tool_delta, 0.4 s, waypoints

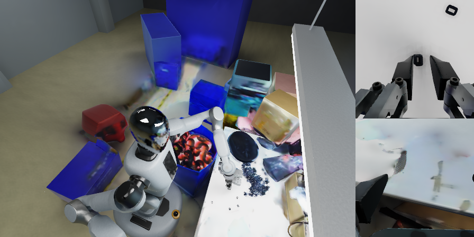R 20 1168 71, 82 57 -11, -14 1 -99, 98. L 390 1310 535, 24 97 -7, -30 0 -95, 23. Camera 1347, 0 72 69, 100 0 0

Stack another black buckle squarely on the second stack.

L545531518490501534501
